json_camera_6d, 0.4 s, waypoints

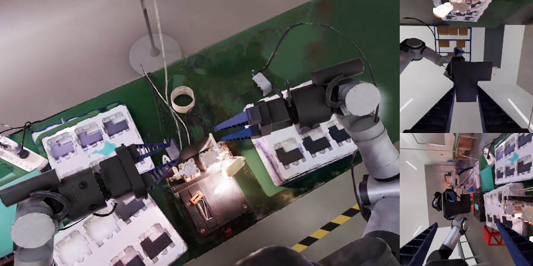R 50 0 651, -96 23 15, 20 24 95, 99. L -65 46 629, 85 -36 38, -49 -81 33, 38. Camera 997, 0 -35 -94
{"right": {"position": [0.050, 0.000, 0.651], "rotation": [-0.178, -0.943, 0.281, 0.204, 0.244, 0.948], "gripper": 0.099}, "left": {"position": [-0.065, 0.046, 0.629], "rotation": [-0.187, 0.467, 0.864, -0.488, -0.808, 0.330], "gripper": 0.038}}

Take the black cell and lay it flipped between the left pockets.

{"right": {"position": [0.007, 0.007, 0.618], "rotation": [-0.229, -0.912, 0.340, -0.004, 0.350, 0.937], "gripper": 0.099}, "left": {"position": [-0.026, 0.014, 0.611], "rotation": [0.003, 0.349, 0.937, -0.477, -0.823, 0.309], "gripper": 0.027}}
